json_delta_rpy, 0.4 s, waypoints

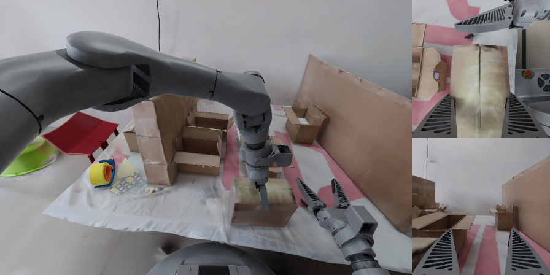R 432 -381 167, 100 -3 0, -3 -100 0, 119. L 397 -174 141, -2 -26 -97, -100 3 1, 111. Base. Camera 45 26 669, 79 0 -62, 1 -100 1

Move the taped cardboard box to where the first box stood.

{"right": {"position": {"x": 0.0, "y": 0.0, "z": 0.1}, "rotation": {"roll": 0.1, "pitch": -0.1, "yaw": 0.0}, "grip": 1.00}, "left": {"position": {"x": 0.3, "y": -2.2, "z": 2.6}, "grip": 1.00}}
